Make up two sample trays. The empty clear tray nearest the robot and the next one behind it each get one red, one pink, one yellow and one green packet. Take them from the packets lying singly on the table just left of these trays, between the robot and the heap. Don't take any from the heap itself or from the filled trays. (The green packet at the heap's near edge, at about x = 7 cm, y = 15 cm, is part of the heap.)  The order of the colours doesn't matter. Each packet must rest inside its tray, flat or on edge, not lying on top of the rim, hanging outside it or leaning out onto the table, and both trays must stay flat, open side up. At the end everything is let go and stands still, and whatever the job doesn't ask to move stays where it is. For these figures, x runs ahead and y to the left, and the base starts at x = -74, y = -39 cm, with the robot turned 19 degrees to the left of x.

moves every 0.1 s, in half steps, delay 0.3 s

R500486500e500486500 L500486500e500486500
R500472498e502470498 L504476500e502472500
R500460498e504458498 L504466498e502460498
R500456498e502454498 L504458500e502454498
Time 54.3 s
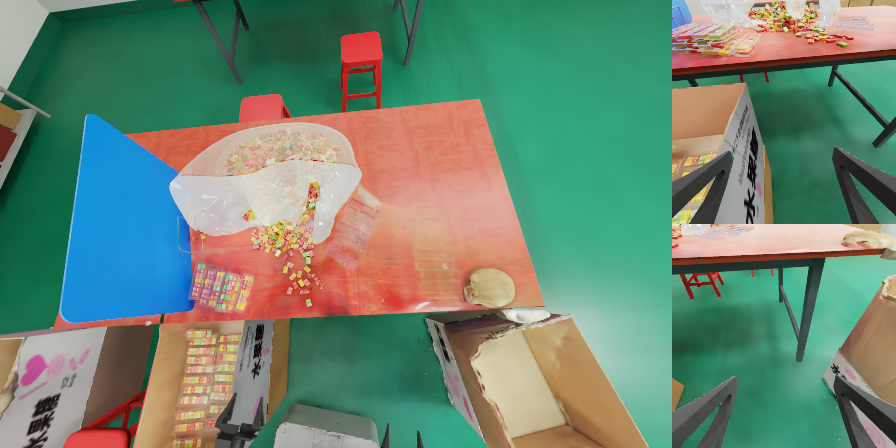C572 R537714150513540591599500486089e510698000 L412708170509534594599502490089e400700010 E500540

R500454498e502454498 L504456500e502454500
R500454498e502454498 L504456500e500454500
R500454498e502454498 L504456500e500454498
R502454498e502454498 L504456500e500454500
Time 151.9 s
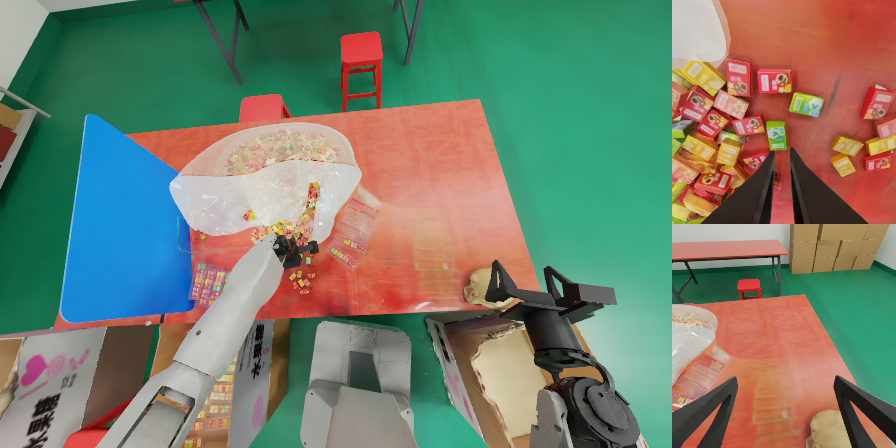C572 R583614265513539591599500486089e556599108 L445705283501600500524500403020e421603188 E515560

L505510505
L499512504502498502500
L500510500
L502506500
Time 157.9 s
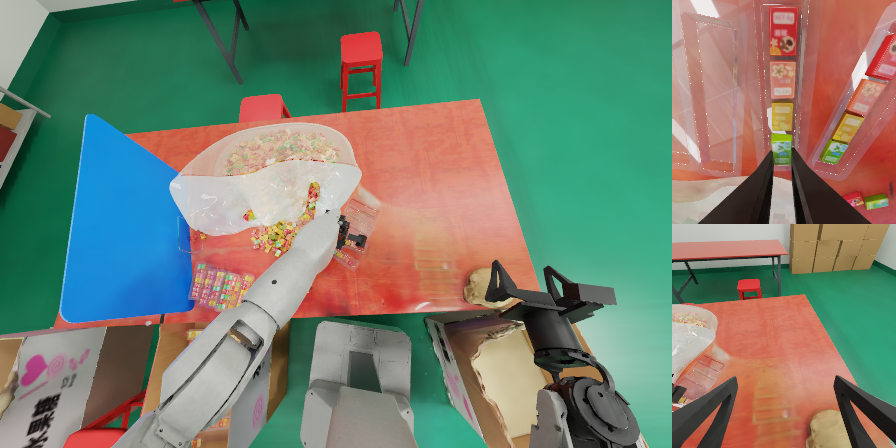C572 R583614265513539591599500486089e556599109 L487707300500600500467500406016e446599215 E515560

hold
hold
L496490497
L491482495
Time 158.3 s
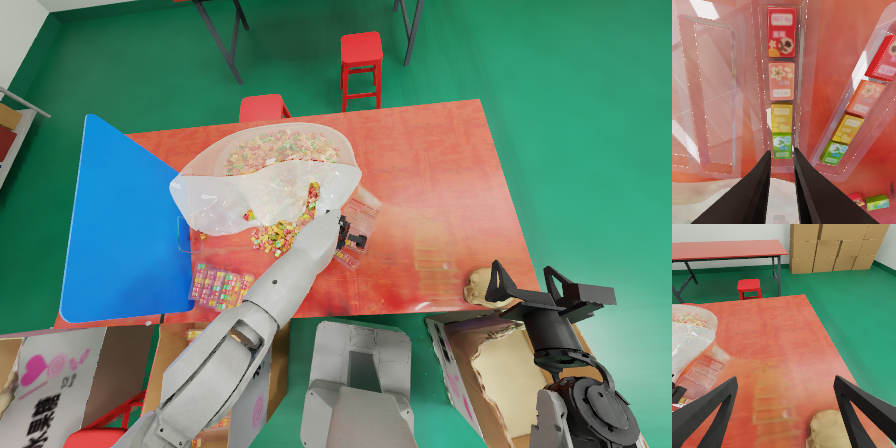C572 R583614265513539591599500486089e556599109 L487707300500600500467500406020e446599215 E515560

L491454491500500500524
L486432488500500500524
L477422462500500500514
L477446461
L476440442
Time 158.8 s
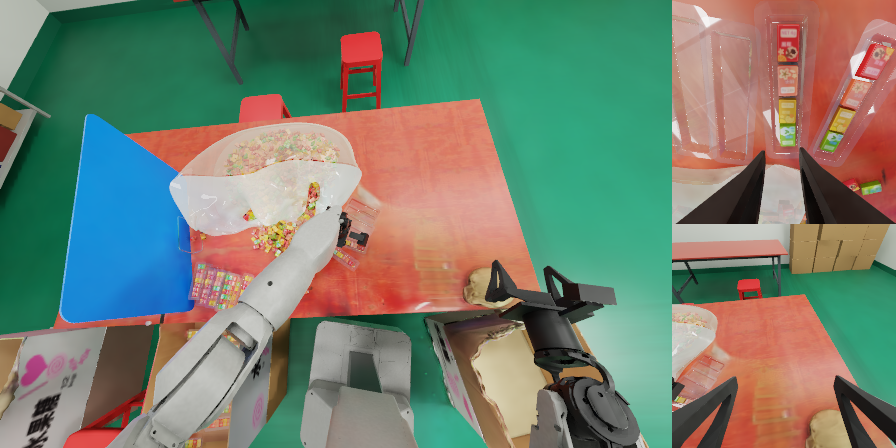C572 R583614265513539591599500486089e556599109 L488700301500600501466501406036e442599214 E515560

L480458455
L487456450
L475464446
L484462455
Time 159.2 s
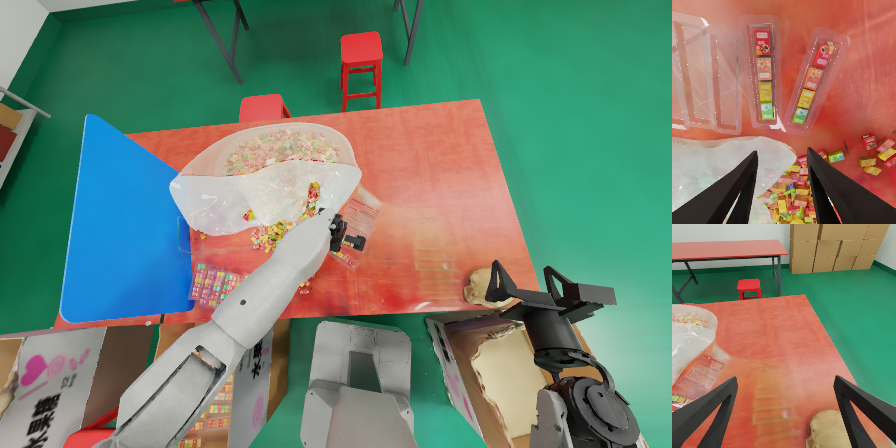C572 R582614265513539591599500486089e556599109 L485687293500600501466501406043e429600206 E515560

L481482465
L487496480
L493498489
L498498498
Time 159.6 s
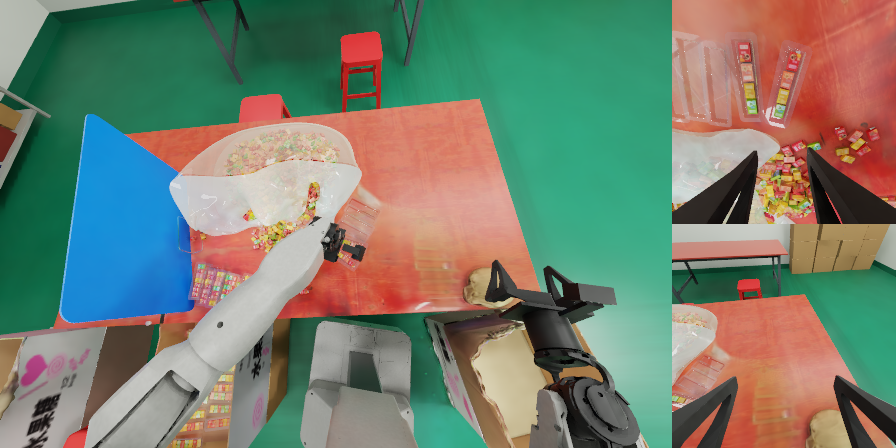C572 R582614265513539591599500486089e556599109 L483680286500600502465502406043e421600200 E515560

hold
hold
hold
hold
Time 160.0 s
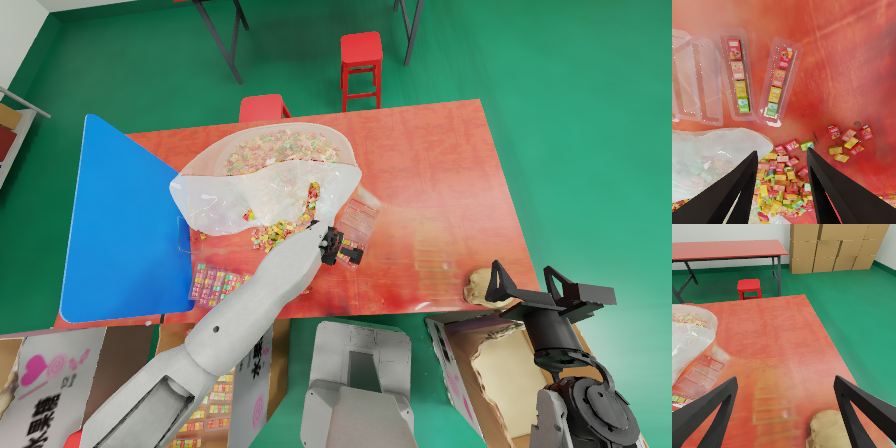C572 R582614265513539591599500486089e556599109 L482680284500600501465501406043e419600199 E515560

hold
hold
hold
hold
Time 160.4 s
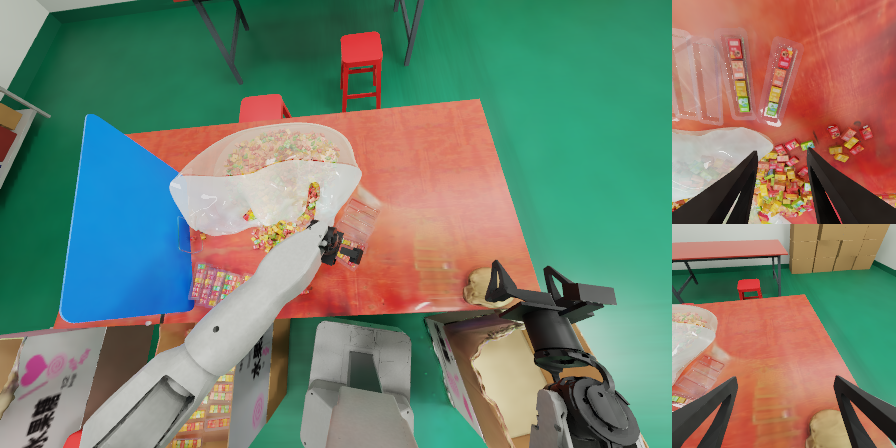C572 R582614265513539591599500486089e556599109 L482680284500600501466501406043e419600199 E515560

hold
hold
hold
hold
